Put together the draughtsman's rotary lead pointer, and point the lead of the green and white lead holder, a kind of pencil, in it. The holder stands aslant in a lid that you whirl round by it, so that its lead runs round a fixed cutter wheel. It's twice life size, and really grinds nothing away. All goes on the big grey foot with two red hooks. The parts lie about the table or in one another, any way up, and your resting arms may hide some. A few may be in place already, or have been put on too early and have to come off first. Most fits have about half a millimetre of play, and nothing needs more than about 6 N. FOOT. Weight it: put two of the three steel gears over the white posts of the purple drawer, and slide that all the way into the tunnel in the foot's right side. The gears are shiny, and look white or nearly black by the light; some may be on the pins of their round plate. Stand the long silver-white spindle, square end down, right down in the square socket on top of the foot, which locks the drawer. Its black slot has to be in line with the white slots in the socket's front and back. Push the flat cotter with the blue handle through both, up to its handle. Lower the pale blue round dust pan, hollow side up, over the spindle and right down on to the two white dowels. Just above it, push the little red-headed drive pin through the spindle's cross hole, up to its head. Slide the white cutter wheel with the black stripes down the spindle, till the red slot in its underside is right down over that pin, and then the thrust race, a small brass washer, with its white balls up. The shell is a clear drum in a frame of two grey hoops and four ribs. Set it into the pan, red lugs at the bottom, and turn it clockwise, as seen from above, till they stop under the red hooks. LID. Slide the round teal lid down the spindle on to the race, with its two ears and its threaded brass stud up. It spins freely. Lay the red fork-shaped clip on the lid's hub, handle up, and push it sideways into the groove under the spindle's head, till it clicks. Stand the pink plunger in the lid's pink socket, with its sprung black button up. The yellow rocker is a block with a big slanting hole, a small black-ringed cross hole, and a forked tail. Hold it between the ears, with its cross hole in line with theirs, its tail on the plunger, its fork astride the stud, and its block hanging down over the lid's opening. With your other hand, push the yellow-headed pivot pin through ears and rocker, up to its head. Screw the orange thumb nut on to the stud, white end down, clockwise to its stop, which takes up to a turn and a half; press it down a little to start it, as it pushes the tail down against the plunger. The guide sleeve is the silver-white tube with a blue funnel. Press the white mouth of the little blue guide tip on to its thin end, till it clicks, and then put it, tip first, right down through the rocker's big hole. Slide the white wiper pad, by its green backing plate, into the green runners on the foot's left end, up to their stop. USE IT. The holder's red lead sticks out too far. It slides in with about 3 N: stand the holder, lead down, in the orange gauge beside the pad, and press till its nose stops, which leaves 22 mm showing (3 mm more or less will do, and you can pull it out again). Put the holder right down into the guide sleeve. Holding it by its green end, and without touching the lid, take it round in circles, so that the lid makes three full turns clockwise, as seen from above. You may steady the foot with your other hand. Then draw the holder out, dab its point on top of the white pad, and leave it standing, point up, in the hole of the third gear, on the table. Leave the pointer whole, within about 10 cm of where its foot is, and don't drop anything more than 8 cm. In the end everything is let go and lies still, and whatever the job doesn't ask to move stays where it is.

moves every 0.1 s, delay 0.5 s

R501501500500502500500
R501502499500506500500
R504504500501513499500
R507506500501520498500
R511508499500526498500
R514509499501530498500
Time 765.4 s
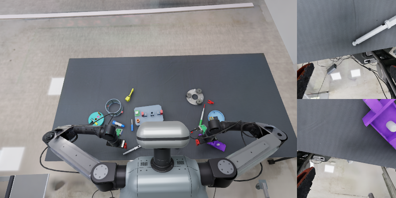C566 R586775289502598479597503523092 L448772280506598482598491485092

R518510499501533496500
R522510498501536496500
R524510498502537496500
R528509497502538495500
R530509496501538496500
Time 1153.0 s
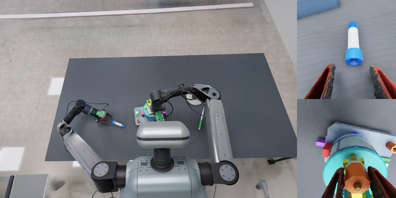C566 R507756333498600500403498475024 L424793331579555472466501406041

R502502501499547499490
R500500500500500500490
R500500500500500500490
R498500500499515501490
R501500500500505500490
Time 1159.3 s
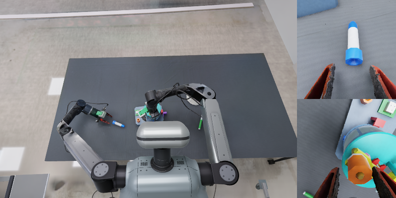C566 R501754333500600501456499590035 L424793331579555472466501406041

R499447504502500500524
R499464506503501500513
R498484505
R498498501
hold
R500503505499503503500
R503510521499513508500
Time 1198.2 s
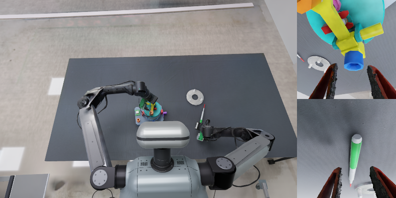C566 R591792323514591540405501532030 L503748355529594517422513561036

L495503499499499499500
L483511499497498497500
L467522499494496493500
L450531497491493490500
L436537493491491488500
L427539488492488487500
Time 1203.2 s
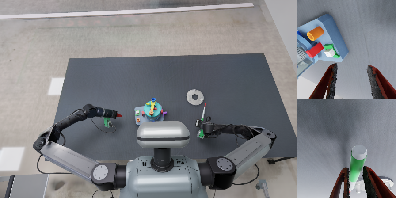C566 R591789327514591539405501531013 L444772335554583516417548529036

R495499503500501502490
R481497512500503508490
R460491524501504516490
R438482535502505523490
R421469542501506529490
R407454544500506533490
R398438543498507535490
R393423536494506535490
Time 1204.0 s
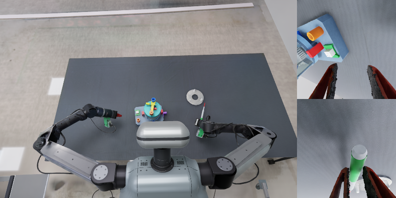C566 R587787328508592538406494534013 L444772335554583516417548529036

R392410527492504535490
R395400516490503534490
R404398504488501530490
R414400494487500526490
R426409487487499522490
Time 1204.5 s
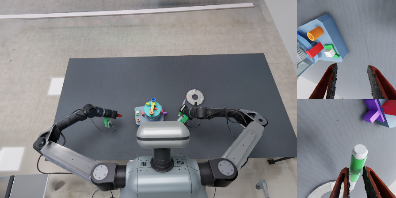C566 R546769344464587533430452552013 L444772335554583516417548529036

R440423483490498517490
R456441484492498512490
R472464488495498507490
R487484495499499503490
R495495498
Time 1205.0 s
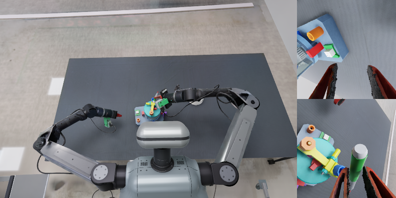C566 R501725345425563517467441573013 L444772335554583516417548529036

R497499500
R497500500
R498500499
R498500499
hold
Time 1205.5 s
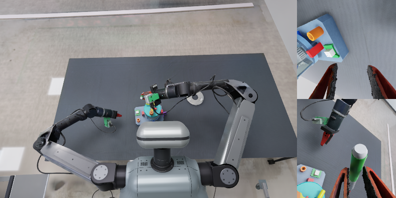C566 R487704340416553509474445579013 L444772335554583516417548529036

hold
R496510499494500500490
R489536496482500500490
R481566487468500499490
R475583476459499499490
R473579469460499500490
R479556473471500501490
R489527483486499501490
R497508494496499500490
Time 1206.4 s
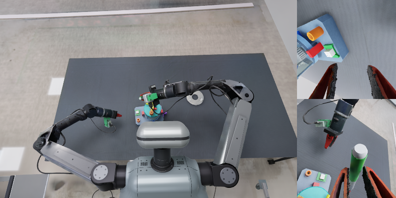C566 R485708340415553505475452584013 L444772335554583516417548529036

hold
hold
hold
hold
R500501500
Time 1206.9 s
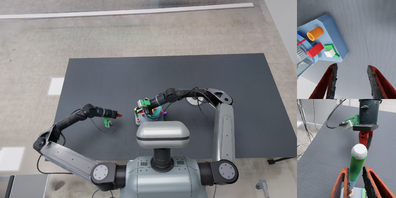C566 R476737330416550477474500596013 L444772335554583516417548529036

R500503501
R500504501
R500504500
R500504500
R500505500
R500505500
R500504499
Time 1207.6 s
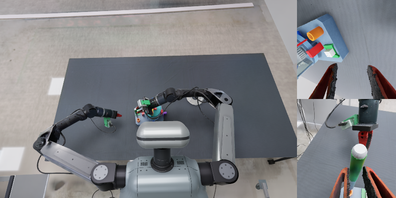C566 R476738330416550477474500596013 L444772335554583516417548529036

R500504499
R500504500
R500504500
R500504500
R500504499
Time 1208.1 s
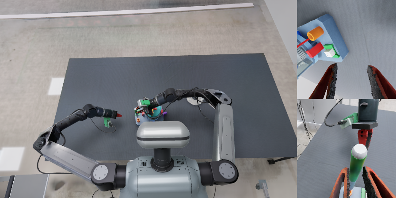C566 R476739330416550477474500596013 L444772335554583516417548529036

R500504499
R500504500
R500504500
R500503500
hold
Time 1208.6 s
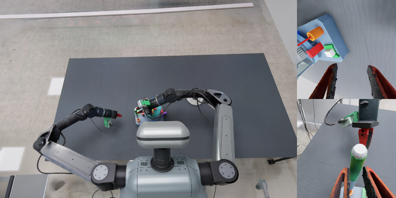C566 R476740330416550477474501596013 L444772335554583516417548529036

hold
hold
hold
R500503500
R500503500
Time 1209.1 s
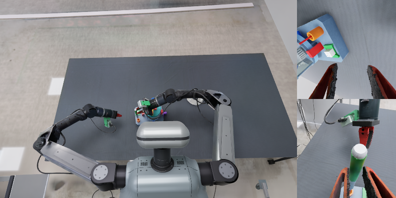C566 R476741330416550477474501596013 L444772335554583516417548529036

R500503499
R500503499
R500503499
R501503500
R501503500
R500503500
R500503500
R500503500
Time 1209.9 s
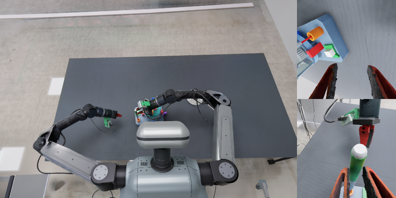C566 R476743330417550477473500596013 L444772335554583516417548529036

R500503500
R500503500
R500503500
R500503500
R500503500
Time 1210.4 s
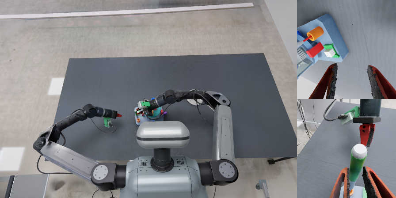C566 R476744330417550477473500596013 L444772335554583516417548529036

R500503500
R500503500
R500503499
R500504499
R500503500
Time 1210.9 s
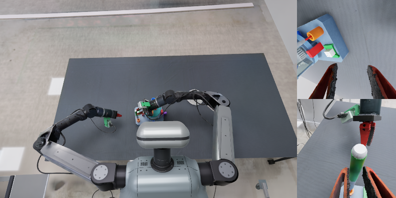C566 R476745330417550477473501596013 L444772335554583516417548529036

R500503500
R500503500
R500503500
R500503499
R500503499
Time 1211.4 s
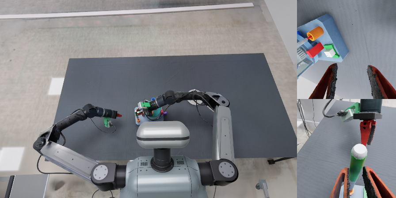C566 R476747330417550477473500596013 L444772335554583516417548529036

R500504499
R500505499
R500506499
R500506499
R500506500
R500506499
R500506499
R500506499
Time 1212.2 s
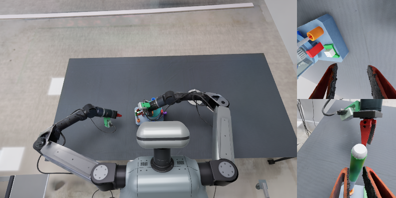C566 R476748330416550477474500596013 L444772335554583516417548529036

R500506500
R500507499
R500506499
R500506499
R500506499
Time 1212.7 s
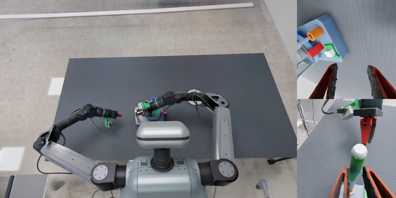C566 R476749330416550477474500596013 L444772335554583516417548529036

R500507500
R500507499
R500506499
R501506500
R501506499
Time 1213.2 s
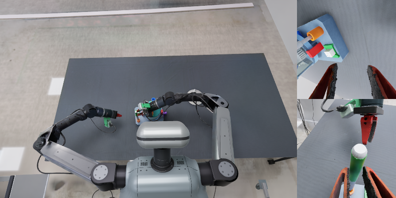C566 R476750330416550477474500596013 L444772335554583516417548529036

R501505499
R501505500
R501506500
R501505500
R501505500
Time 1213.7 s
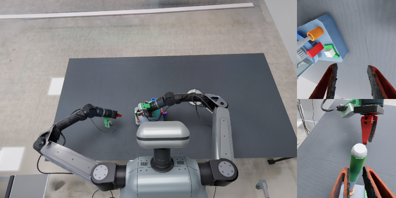C566 R476751330416549477473500596013 L444772335554583516417548529036

R501505500
R502495500
R502485500
R502467503
R501452507500499501490
R501442515498498502490
R502441523497498502490
R501441530497499501490
R500441529496498501490
R499445533495497502490
R498449538494497503490
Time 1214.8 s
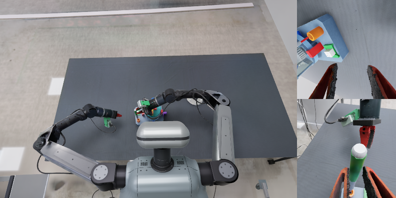C566 R475740330417549474472503596013 L444772335554583516417548529036

R497453539493498503490
R496456536493497502490
R494472519497498501490
R492486503
R495494495
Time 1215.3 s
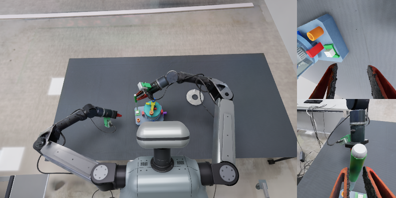C566 R477717343417544466467511594013 L444772335554583516417548529036

R499496498
R500496499
R500496499
R500497499
R500498499
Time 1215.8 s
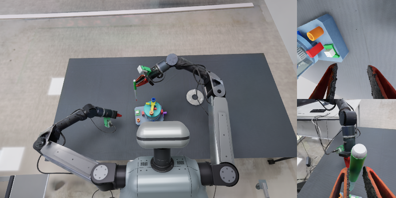C566 R476702357417540460464517592013 L444772335554583516417548529036

hold
hold
R518504508
R557515523498500501490
R592525534497501501490
R588525535496504501490
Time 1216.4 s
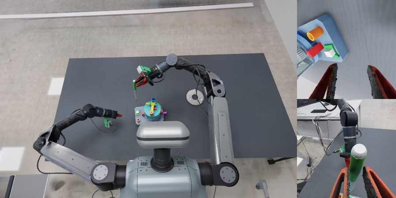C566 R476702356417539460464518591013 L444772335554583516417548529036

R550515521497505500490
R515506507
hold
hold
hold
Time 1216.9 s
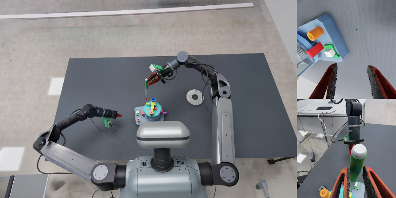C566 R493705360419539455459517589013 L444772335554583516417548529036

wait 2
R499501499
R498501498
R497505498
R497508499499501500490
R497508500
R499510498
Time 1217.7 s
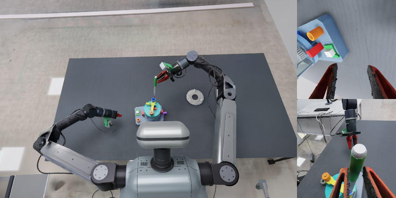C566 R505709366417537458463520591013 L444772335554583516417548529036

R500510498
R500511497
R501512499
R502512499
R502510499
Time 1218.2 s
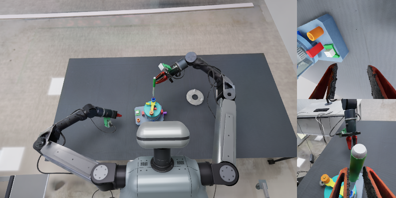C566 R504711366417537458463520591013 L444772335554583516417548529036

R502509498
R502510499
R502511498
R501512498
R501512498
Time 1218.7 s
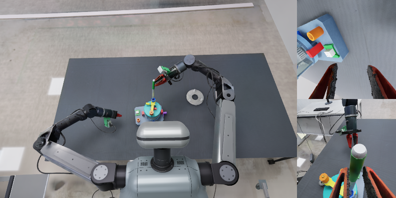C566 R503715364417537458463520591013 L444772335554583516417548529036

R501511499
R501511498
R501511498
R502512497
R502512498
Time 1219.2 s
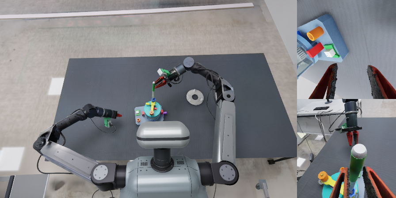C566 R503719363417537458463520591013 L444772335554583516417548529036

R502512498
R501511498501501500490
R501511497
R501510496501500499490
R502511497
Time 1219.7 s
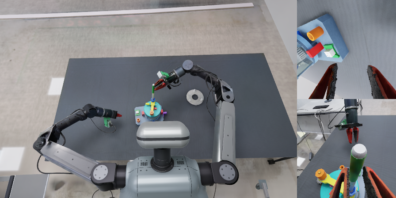C566 R503725362417537458463520591013 L444772335554583516417548529036

R501510497501500500490
R501511497501501500490
R501511496501501500490
R502511496501500500490
R502510497
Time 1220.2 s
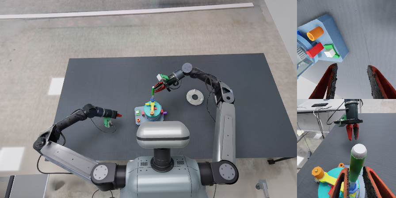C566 R502729361417539459463519591013 L444772335554583516417548529036

R501509498
R501508498501500499490
R501508498
R501506498
R501506498
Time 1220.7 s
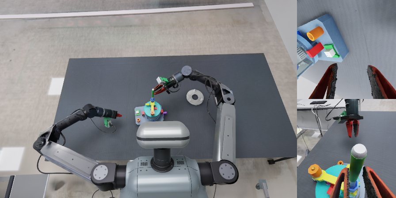C566 R502734359417539460464516592013 L444772335554583516417548529036

R501506498
R501506498
R501505499
R502505499
R502504499
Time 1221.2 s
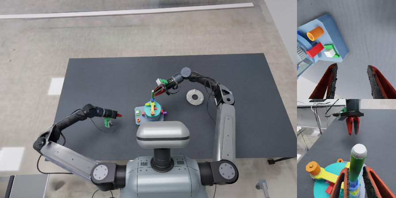C566 R502736358418540460464516592013 L444772335554583516417548529036

R501504499
R501504499
R501505499
R501505499
R501504499
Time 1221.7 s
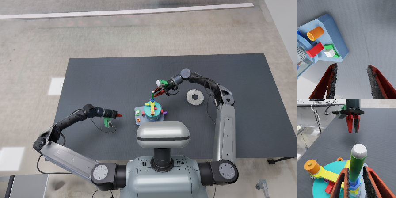C566 R502738358418541461464515592013 L444772335554583516417548529036

R501504499
R501504499
R501504499
R501504499
R501504499
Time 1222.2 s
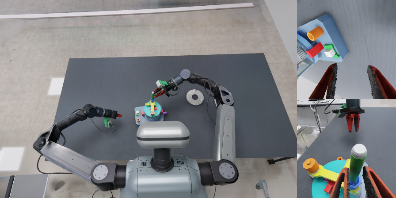C566 R502740357418541461464516592013 L444772335554583516417548529036

R501504499
R501504499
R501503499
R501503499
R501503499
R501503499
R501503499
R501502499
R501502499
R506502500500500501490
R512502501498500503490
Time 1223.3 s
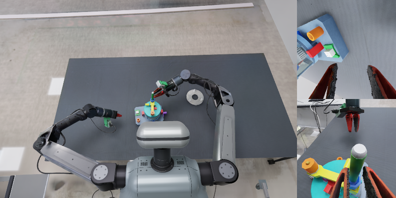C566 R502741357417540461464516592013 L444772335554583516417548529036

R514502502497501503490
R514502497499501503490
R515501493502500504490
R514501493502500504490
R514501492501501503490
R513501490502501503490
R512501490503500503490
R511502488503500503490
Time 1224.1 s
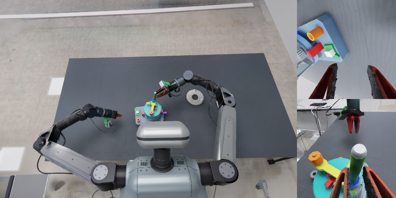C566 R506741357415535461464513592013 L444772335554583516417548529036

R510502488504501502490
R509502488504501502490
R507502486505500501490
R506502485505500501490
R505502486505500500490
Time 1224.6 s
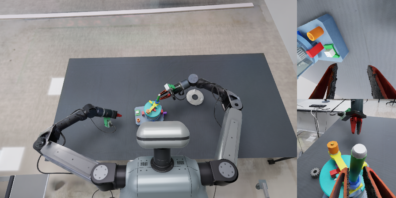C566 R511741354412532464464506593013 L444772335554583516417548529036

R503502485504500500490
R501502484505500499490
R500503485504500499490
R497502485505500499490
R495500485506500498490
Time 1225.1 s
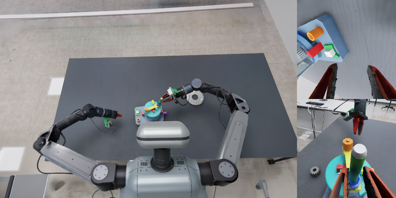C566 R514741348411531468465497594013 L444772335554583516417548529036

R495500485505499498490
R493500486505499497490
R491501487505500497490
R491501488506499497490
R490500491505499497490
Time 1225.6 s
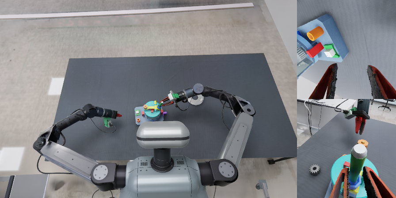C566 R515740343410534472467490594013 L444772335554583516417548529036

R488500492504499496490
R486499492504499496490
R485500493504499495490
R484500494504500495490
R486500495504499495490
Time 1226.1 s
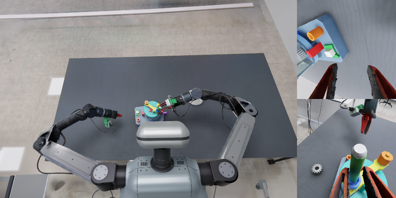C566 R512740336412540474466484593013 L444772335554583516417548529036

R486500498503499495490
R486500500502499494490
R487500500502499495490
R486500502501500495490
R486500506500500494490
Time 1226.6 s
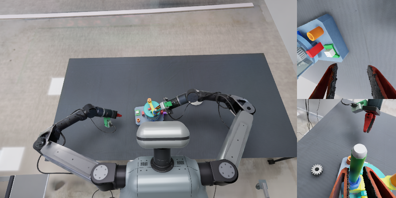C566 R505741331416549477465483592013 L444772335554583516417548529036

R487500506501500494490
R487499507500500494490
R487499508498500494490
R488499509498500495490
R489499510498500495490
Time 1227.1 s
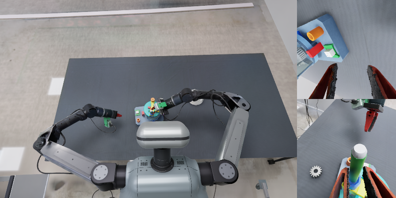C566 R499741331420555478464485592013 L444772335554583516417548529036

R489499511497500495490
R490499511498500496490
R492499512497500496490
R493498513496500497490
R493499514497501497490
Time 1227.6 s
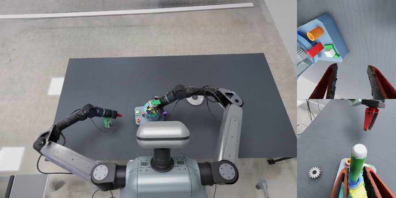C566 R493741333425561476463491593013 L444772335554583516417548529036

R494499514496501498490
R496498516496500498490
R497498515496501498490
R499499516496501499490
R501500517495501500490
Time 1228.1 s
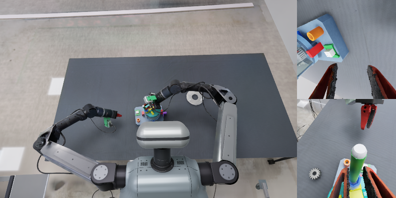C566 R489741337428564472463500593013 L444772335554583516417548529036

R501501516496501500490
R503501515496501500490
R505500516496501501490
R506500516496502501490
R508501516496502502490
